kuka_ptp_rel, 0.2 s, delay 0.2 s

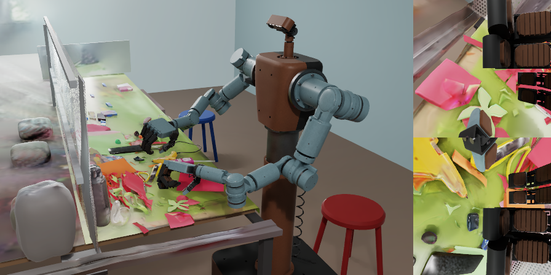R joints 129 -58 17 73 -94 -28 -51, 520 -258 77, 18 -13 -97, -98 -6 -18, 37, tips -73 -74 108, -78 -120 115, -56 -133 113, -14 -82 62, 5 -92 53. L joints -108 -95 -110 66 -80 -70 -58, 544 171 87, 26 13 -96, 81 -57 14, 62, tips -75 72 110, -85 145 115, -60 155 113, -12 82 61, 8 92 53. Camera 946 1615 842, -32 -88 -34, -94 34 0

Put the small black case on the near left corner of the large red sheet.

R: PTP_REL {A1 8.38, A2 4.89, A3 -8.13, A4 -5.03, A5 -11.36, A6 -2.32, A7 21.10}
R: GRIP(54.5)
R: SET_index({index_x -0.5, index_y -1.1, index_z 0.2})
R: SET_middle({middle_x -0.5, middle_y -1.1, middle_z 0.1})
L: GRIP(61.2)
